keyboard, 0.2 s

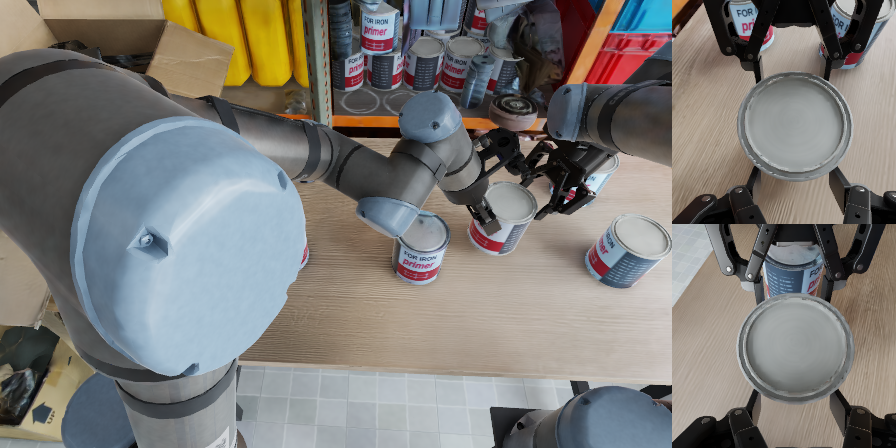R 349 630 513, -48 87 -14, -28 1 96, 66. L 257 629 486, 48 87 13, 28 0 -96, 66. Camera 754, -2 80 60, 100 3 0

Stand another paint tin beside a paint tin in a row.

R> a4 s1 q4 x1 L> a2 s6 q4 x1
